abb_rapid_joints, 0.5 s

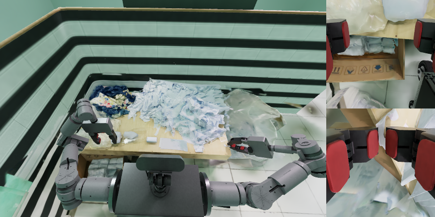R joints 17 30 -73 -48 12 -68 -24, 431 -570 338, 40 59 -70, 39 58 72, 16. L joints -149 -61 127 -112 -73 133 -67, 380 437 434, -1 1 -100, 2 -100 -1, 106. Camera -113 -12 1471, 63 1 -78, 3 -100 1
T_ROB_R: MoveAbsJ [16.7,29.9,-72.6,-48.0,12.3,-68.0,-24.2], vmax, fine, tool0;
T_ROB_R: g_MoveTo 15.7;
T_ROB_L: MoveAbsJ [-148.7,-61.0,126.5,-111.7,-72.7,132.8,-66.8], vmax, fine, tool0;
T_ROB_L: g_MoveTo 106.0;

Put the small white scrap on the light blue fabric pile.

T_ROB_R: MoveAbsJ [18.5,30.4,-74.1,-48.5,11.9,-67.9,-23.1], vmax, fine, tool0;
T_ROB_R: g_MoveTo 0.0;
T_ROB_L: MoveAbsJ [-148.6,-61.2,126.7,-112.0,-72.8,132.8,-67.2], vmax, fine, tool0;
